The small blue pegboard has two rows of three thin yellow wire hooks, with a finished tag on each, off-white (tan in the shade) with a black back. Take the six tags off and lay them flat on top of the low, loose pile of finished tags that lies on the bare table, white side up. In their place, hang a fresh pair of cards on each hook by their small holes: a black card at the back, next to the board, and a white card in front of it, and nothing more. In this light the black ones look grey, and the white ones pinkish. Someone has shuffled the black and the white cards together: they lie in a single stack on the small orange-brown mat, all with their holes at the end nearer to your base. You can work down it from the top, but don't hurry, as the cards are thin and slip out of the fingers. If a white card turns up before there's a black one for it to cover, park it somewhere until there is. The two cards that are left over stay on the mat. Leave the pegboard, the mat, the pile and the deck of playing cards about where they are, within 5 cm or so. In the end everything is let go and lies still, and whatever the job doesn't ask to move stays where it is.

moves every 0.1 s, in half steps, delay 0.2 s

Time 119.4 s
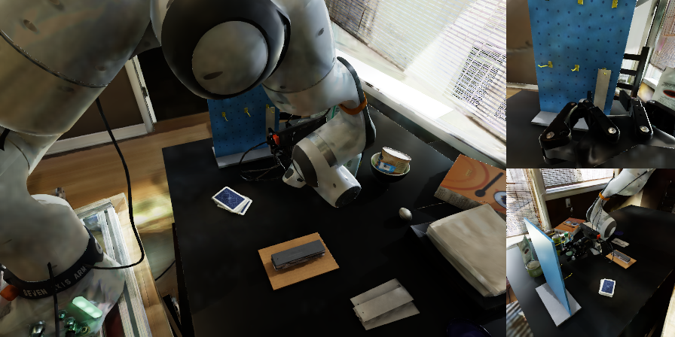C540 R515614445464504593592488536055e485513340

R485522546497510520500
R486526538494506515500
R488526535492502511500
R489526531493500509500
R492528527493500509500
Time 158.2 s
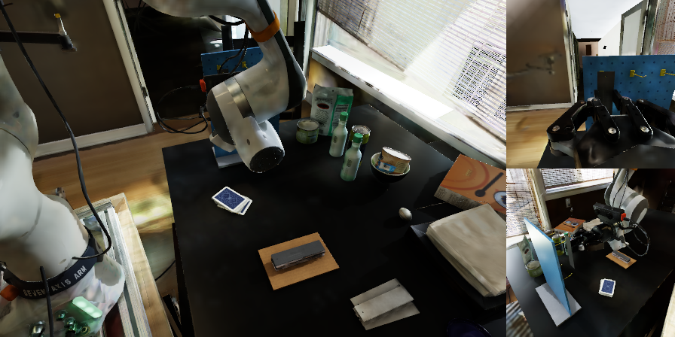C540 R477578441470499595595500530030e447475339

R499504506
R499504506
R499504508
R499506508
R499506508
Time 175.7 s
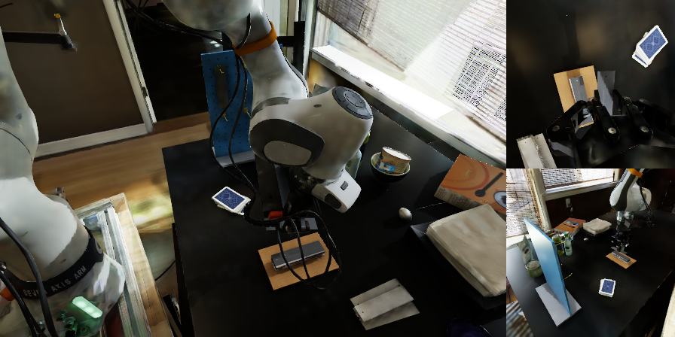C540 R514628361475595517491481598030e452477335

R490442590518534541490
R492442592518534541490
R491442594516536541490
R491446596515536543490
R491448596515534543490
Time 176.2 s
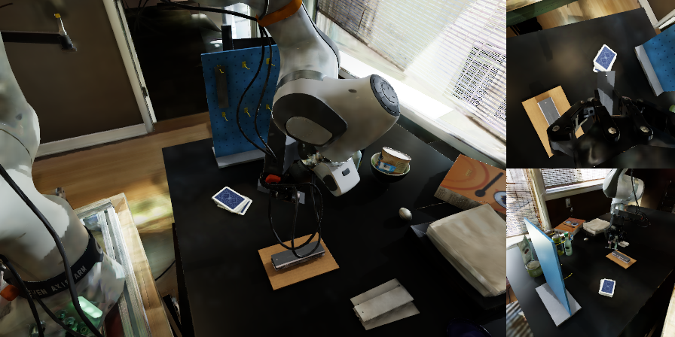C540 R509616378458584536516468593030e452477335

R491450598515534543490
R494456592513532543490
R494460588514530541490
R499472569509524534490
R500474567509524534490
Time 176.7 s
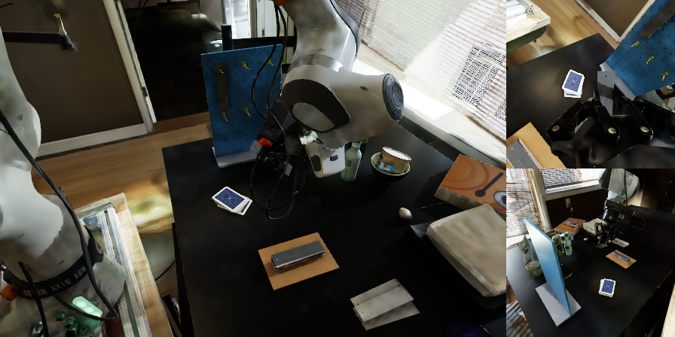C540 R504603397449567555541463583030e453477335

R499470571510526536490
R502474561509522534490
R500474565509522534490
R499470571510524536490
R501476559509522532490
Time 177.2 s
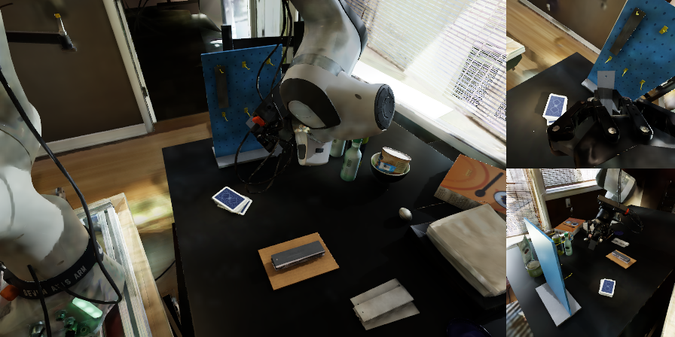C540 R501596410447552567558465573030e454478336

R500476563509522536490
R498472566510526538490
R498480552509520534490
R495480556509522536490
R492476562512526540490
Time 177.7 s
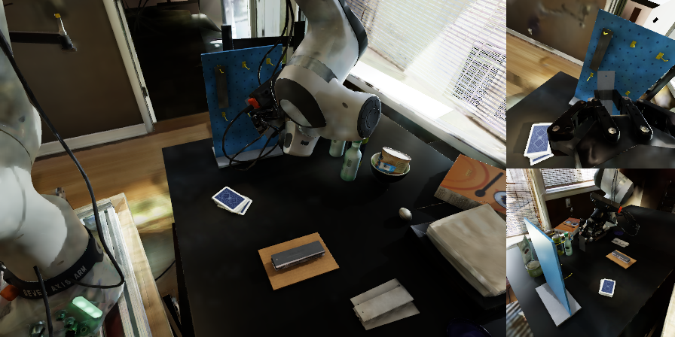C540 R499588423449536578573470561030e455479338

R495484546509520534490
R493486543509520534490
R495486542509520534490
R498488538509520532490
R496492536509518534490
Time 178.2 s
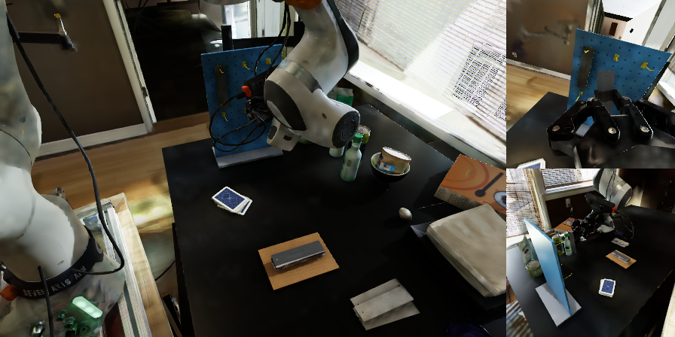C540 R497582434455521587585478549030e455480339

R499494530507518532490
R500496526507516532490
R501498522506514527490
R502502514504510523490
R504502513503508521490
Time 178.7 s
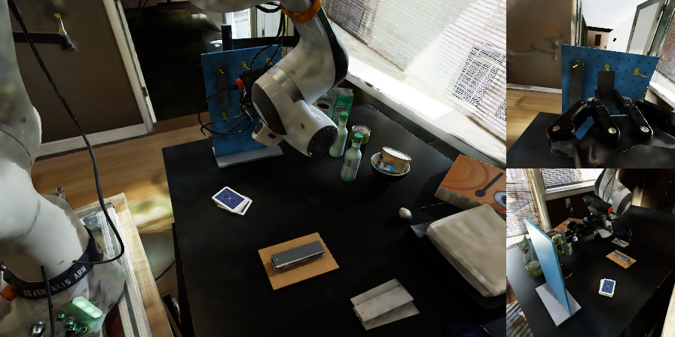C540 R496579441463509593592487538030e455480340

R504502513503508521490
R504502515502508523490
R501502516504510523490
R502504514503508521490
R503508509501504516490
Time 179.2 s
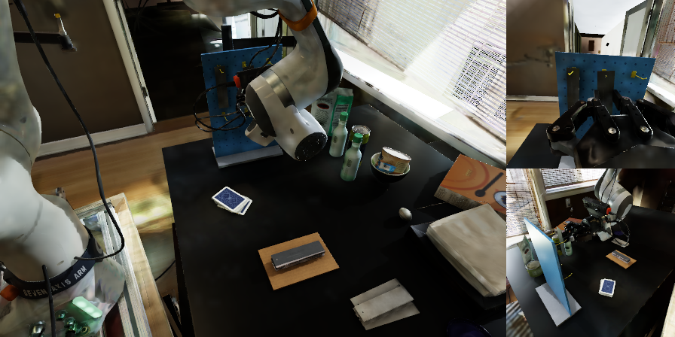C540 R495577444468503595594493532030e455480340

R506508503500502514490
R508508501500502512490
R508508501500502512490
R506508501500500512490
R506508501500500510490
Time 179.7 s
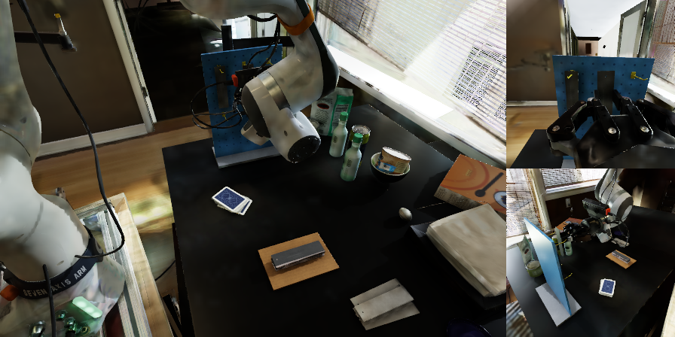C540 R495577445470501595595495530030e456480340

R506506501
R506504503
R505500505
R503498505
R502498502
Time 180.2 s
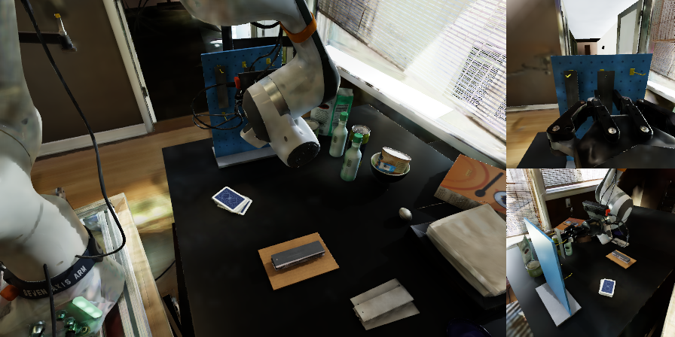C540 R495578445471499596596500529030e457481341

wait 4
R498502500
R498504502
R497504504
R497504506
R497504508
R497502508
R497502508
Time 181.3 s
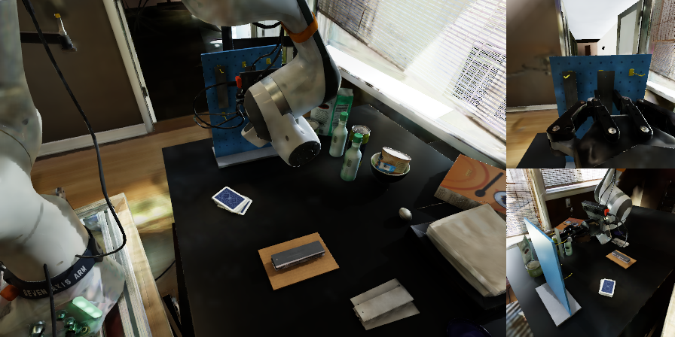C540 R496578446470499596596500530030e458482341

R498502510
R498504510
R500504510
R500504510
R500504512
